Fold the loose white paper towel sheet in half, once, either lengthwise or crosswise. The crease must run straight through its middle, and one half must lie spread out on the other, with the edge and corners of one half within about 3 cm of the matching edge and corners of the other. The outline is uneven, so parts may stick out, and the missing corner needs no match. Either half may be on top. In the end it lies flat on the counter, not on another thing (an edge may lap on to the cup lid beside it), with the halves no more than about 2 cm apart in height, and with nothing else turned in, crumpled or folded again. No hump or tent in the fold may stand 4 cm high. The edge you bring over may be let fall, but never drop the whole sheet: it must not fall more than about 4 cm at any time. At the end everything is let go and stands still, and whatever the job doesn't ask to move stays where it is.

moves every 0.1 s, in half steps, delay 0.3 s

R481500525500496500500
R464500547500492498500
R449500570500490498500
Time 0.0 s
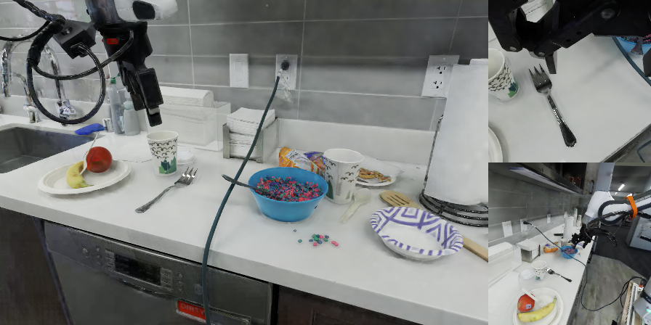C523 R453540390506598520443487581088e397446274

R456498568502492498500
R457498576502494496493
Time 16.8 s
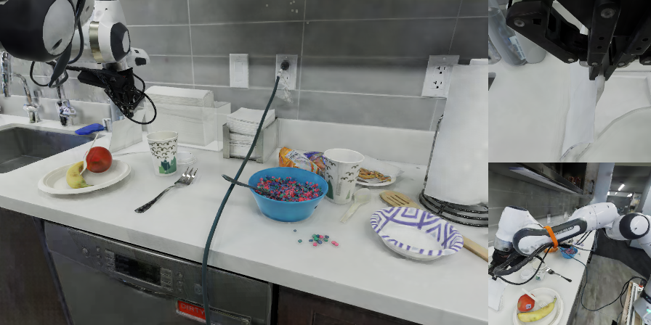C523 R405563491492594534405482527009e420489350

R538546453
R532544457
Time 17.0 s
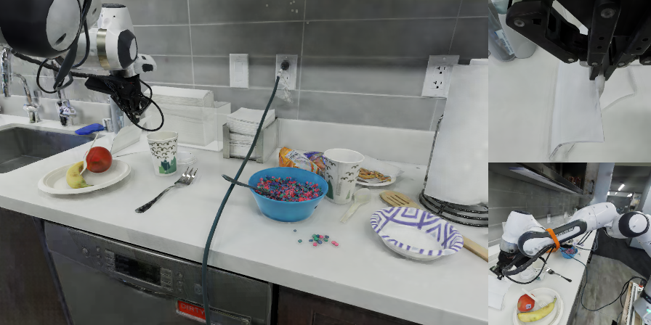C523 R410567489492594534405482526009e423489349

R525538461
R517534467
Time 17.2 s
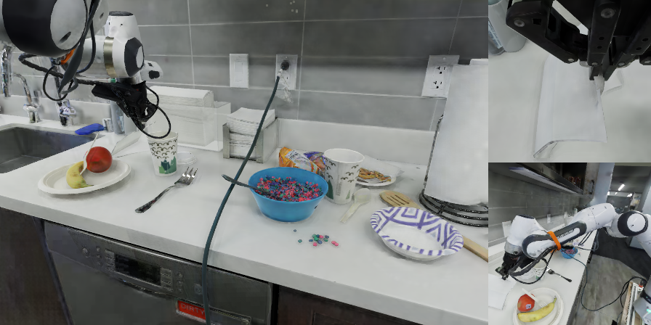C523 R414572487492594534405482526009e425488348

R507524472
R505522476
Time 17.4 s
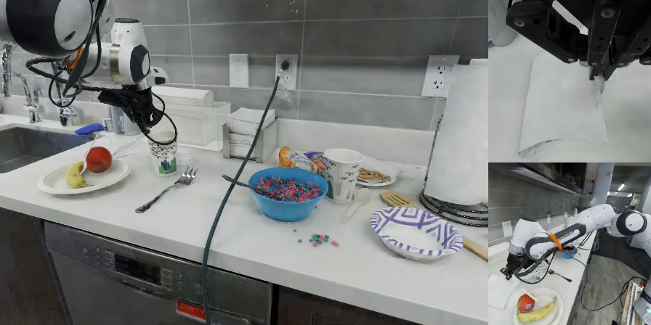C523 R418576486492594534405482526009e427488348

R503520480
R501520482
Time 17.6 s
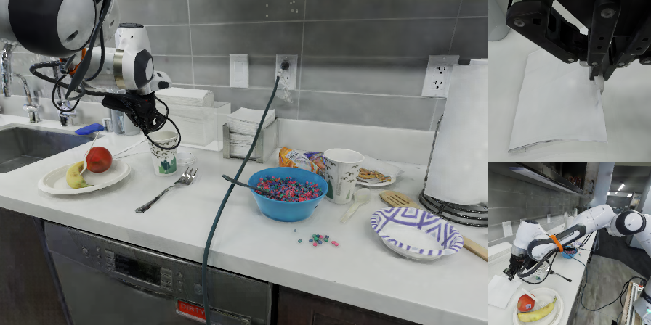C523 R420579484492594534405482526009e429488347

R501520484
R501520484
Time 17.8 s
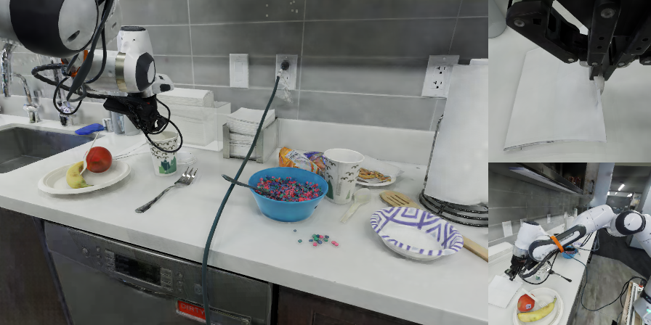C523 R421580483492594533405482526009e429488347

R501518484
R501518484
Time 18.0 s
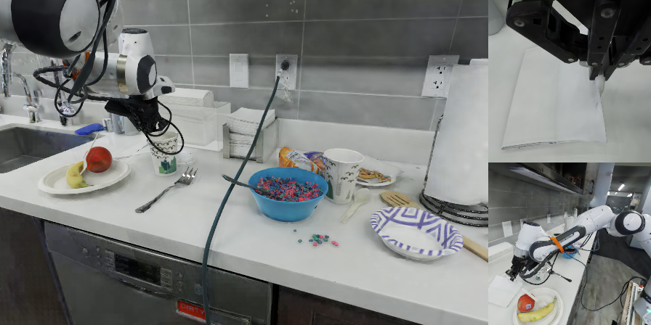C523 R422582483492594533405482526009e430489347

R499514484
R497508486
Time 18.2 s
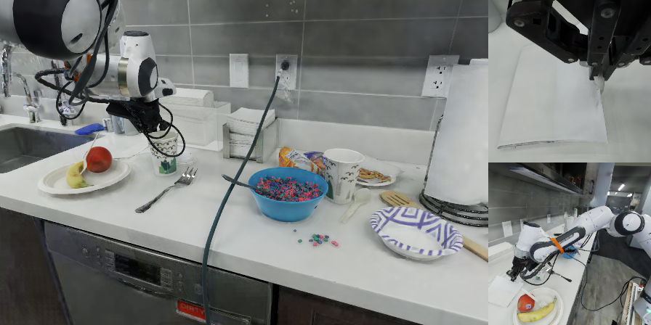C523 R423583483492594533405482526009e430489347

R493504486
R493500486
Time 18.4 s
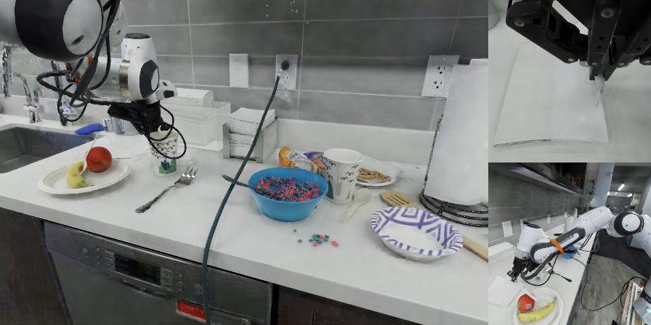C523 R423584483492594533405482526009e431490347

R491500486
R491500486
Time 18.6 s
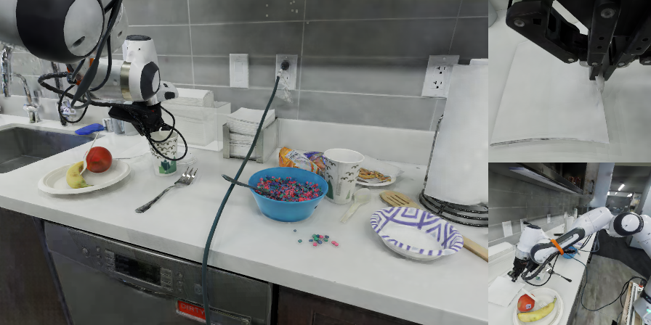C523 R424585483492594533405482526009e431490347

R491498486
R494496488
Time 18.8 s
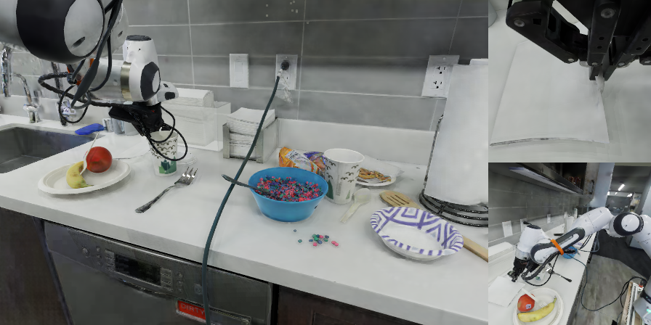C523 R424585483491594533405482526009e431490347

R496492490
R496490492
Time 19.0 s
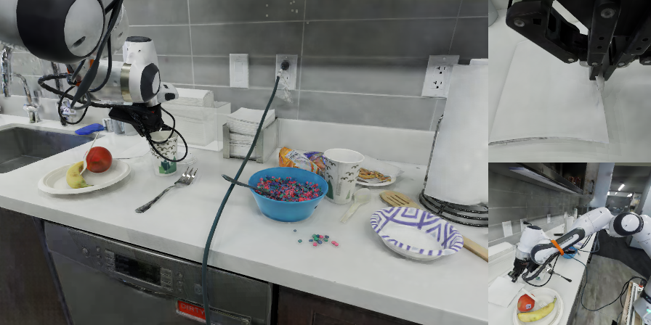C523 R423586482491594534405482525009e431490347

R498490494
R498494496
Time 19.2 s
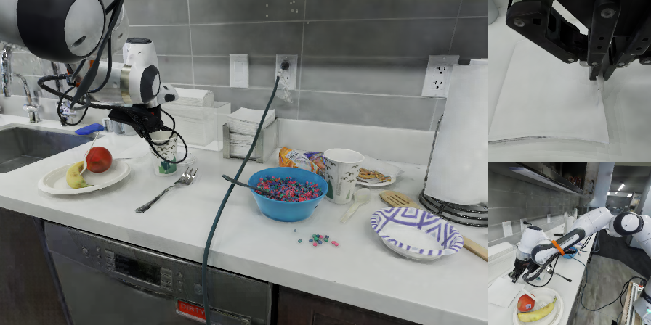C523 R423586482490594534405481524009e431490347

hold
hold
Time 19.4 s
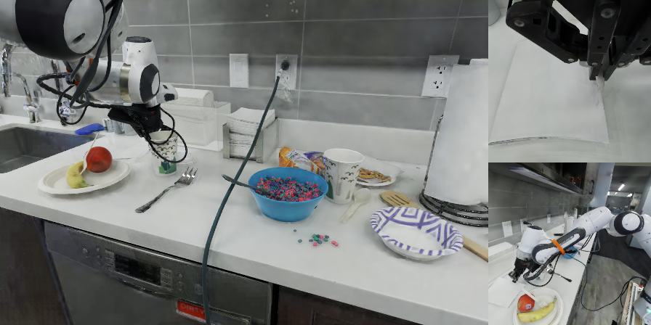C523 R423585481490594534405481524009e432489346

R500504502
R502504502
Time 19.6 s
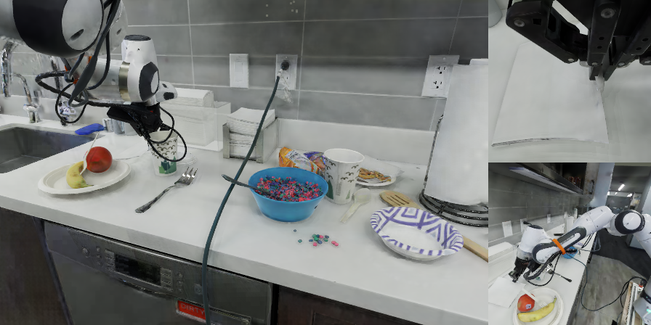C523 R423585481490594534405481524009e431488346

R502502504
R502502504
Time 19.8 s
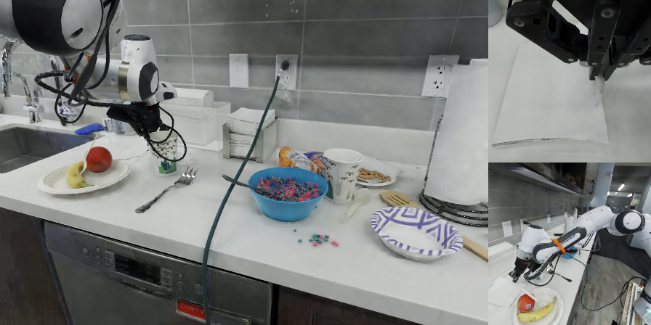C523 R423585481490594534405481524009e431488346

R500502504
R500502504
R500502504
R500502504
R500502504
R500502504
R500502504
R500502504
R500502504498502500518
R500502504500502500518
R500502504500502500517
R500500502500502500509
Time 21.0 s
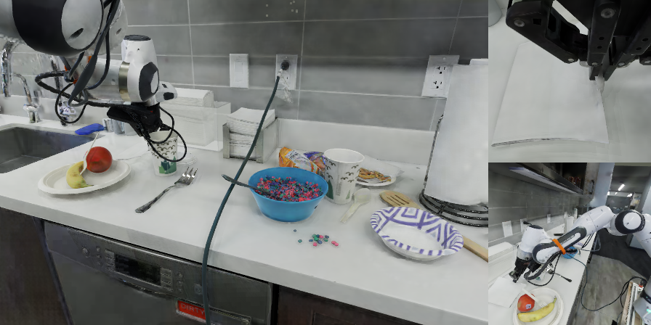C523 R423585480490594533405481524009e432488346

hold
hold
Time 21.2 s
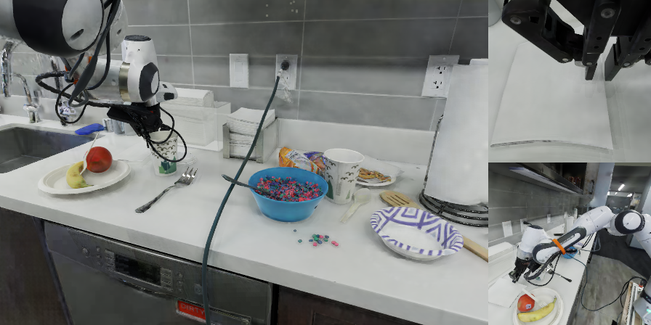C523 R423585481490594534405481524021e432488346

hold
hold
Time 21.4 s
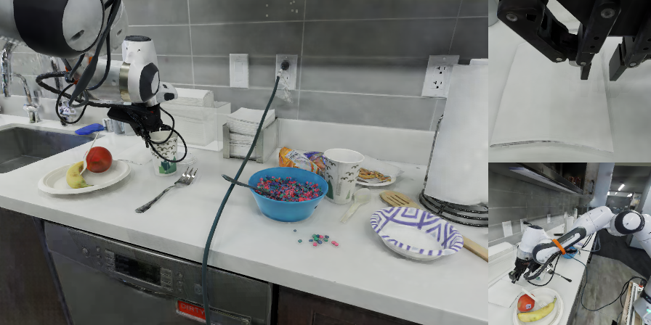C523 R423585481490594534405481524026e432488346

hold
hold
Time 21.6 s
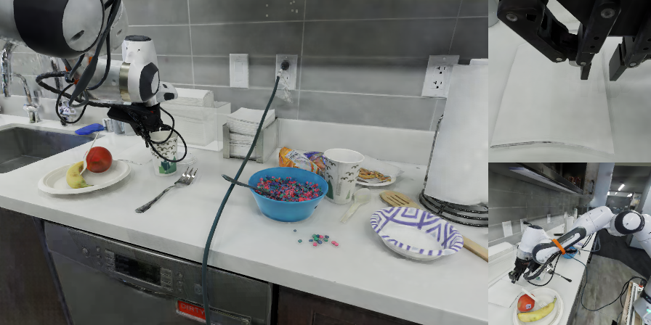C523 R423585481490594534405481524026e432488346

hold
R501456486498500500522
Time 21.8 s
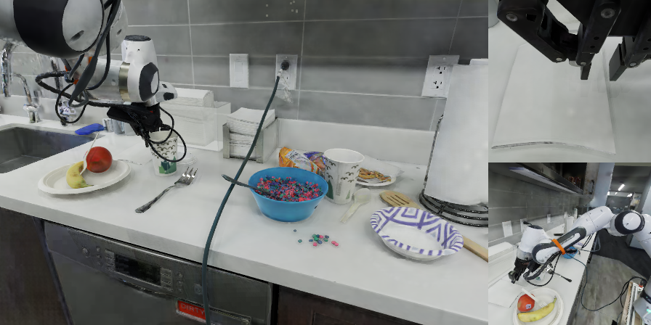C523 R423585481490594534405481524026e431488346

R499408474498500500522
R499366460498498500540
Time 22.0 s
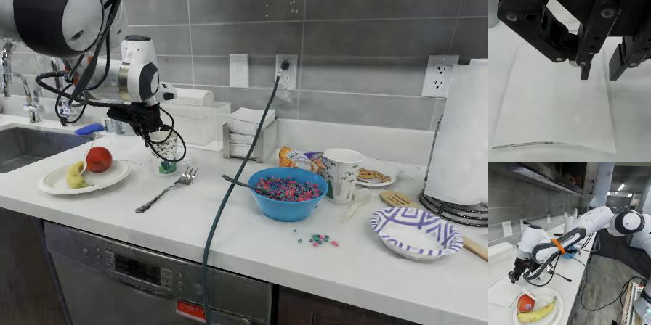C523 R423585481490594534405481525026e431488346

R496336446498498498532
R498374446498496498523
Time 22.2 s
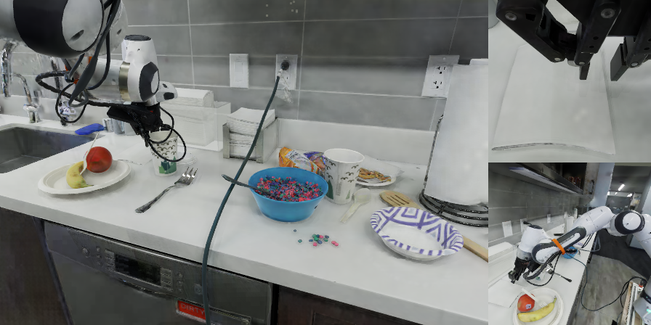C523 R423584481490594534405481525033e431488346

R498426448498496498515
R498478454496496498506
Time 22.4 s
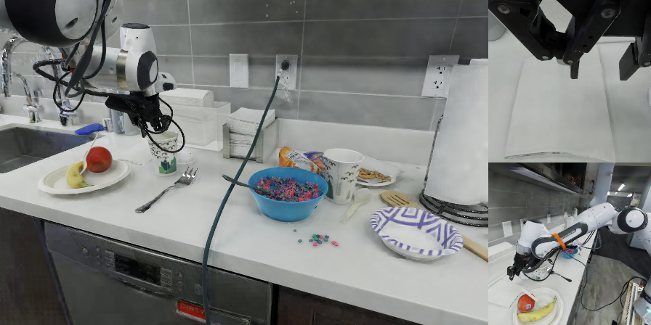C523 R423575481490593534406480526051e431484344

R497508464496494500500
R497514470
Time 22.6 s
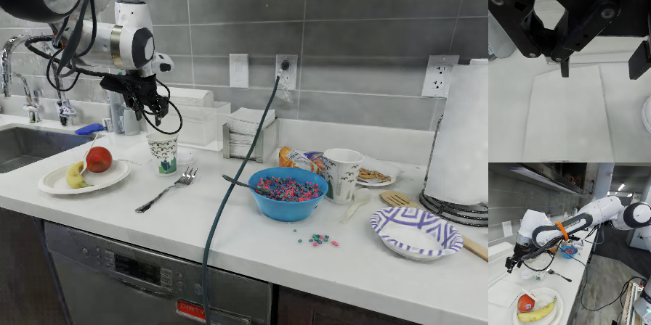C523 R423563480490593535406480526067e430479340

R499508474
R499500480
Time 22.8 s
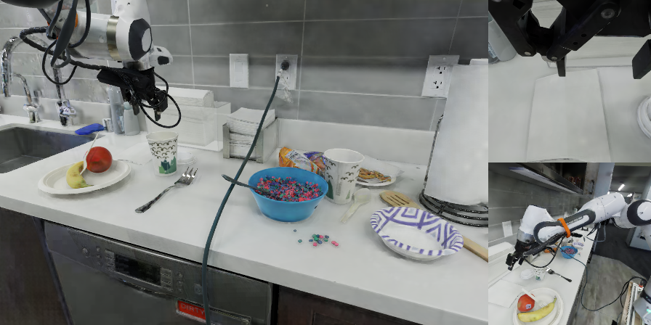C523 R423561478491593534405481527071e429476339

R497494486
R498492492
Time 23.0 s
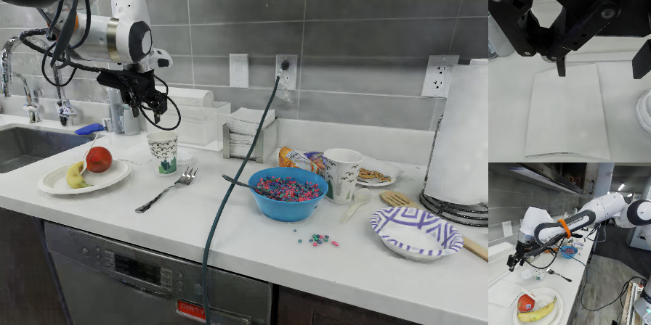C523 R423562477490594533405481527071e430476338

R496492498
R498496502
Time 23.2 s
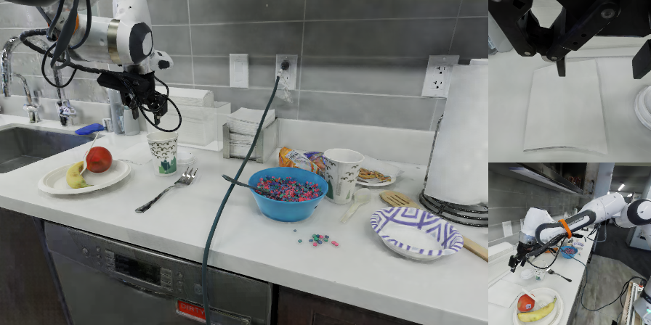C523 R423563475490594532405481526071e430476338

R500500504
R502502506
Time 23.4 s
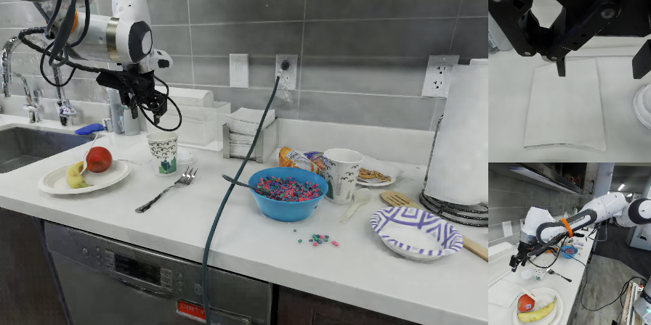C523 R423562474490594532405481525071e430475337

R502504506
R502502506
